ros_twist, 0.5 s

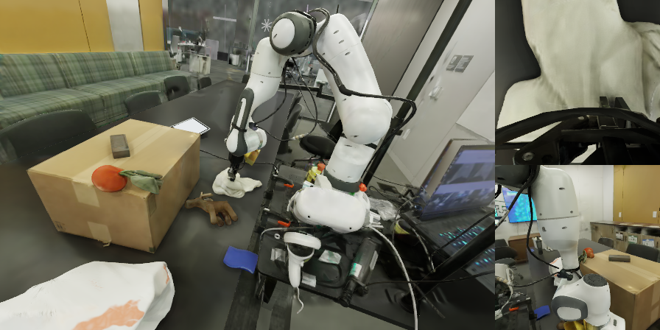R 423 -162 52, 0 0 -100, 1 100 0, 12. Camera 205 647 678, 16 -83 -53, -95 -28 16

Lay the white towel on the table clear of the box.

twist: {linear: {x: -0.001, y: 0.000, z: 0.000}, angular: {x: 0.00, y: 0.00, z: -0.01}}
gripper: {position: 0.045}
